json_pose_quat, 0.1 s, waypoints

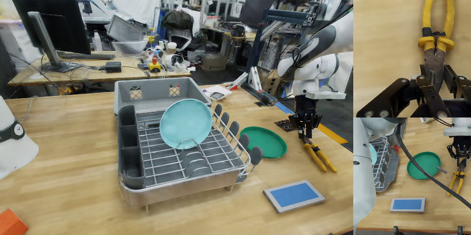R 533 -125 29, -56 6 -82, 10 100 0, 30. Camera 125 539 480, 79 -20 -58, -21 -98 5
{"arm": {"position": [0.533, -0.125, 0.029], "rotation": [0.295, -0.047, -0.954, -0.015], "gripper": 0.030}}

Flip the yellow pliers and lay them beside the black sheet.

{"arm": {"position": [0.533, -0.123, 0.031], "rotation": [0.295, -0.047, -0.954, -0.014], "gripper": 0.056}}
